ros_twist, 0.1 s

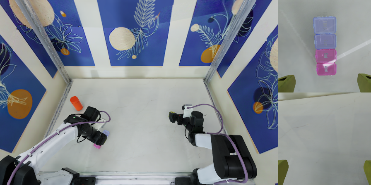R 386 -271 86, 87 25 -42, 19 -96 -18, 93. L 221 219 94, 15 -7 -99, -47 -88 0, 73. Camera -73 -30 860, 63 1 -78, 0 -100 -1

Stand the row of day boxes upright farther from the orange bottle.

right_twist: {linear: {x: 0.000, y: 0.000, z: 0.000}, angular: {x: 0.00, y: 0.00, z: 0.00}}
right_gripper: {position: 0.093}
left_twist: {linear: {x: -0.003, y: -0.002, z: -0.108}, angular: {x: 0.03, y: 0.04, z: 0.05}}
left_gripper: {position: 0.072}
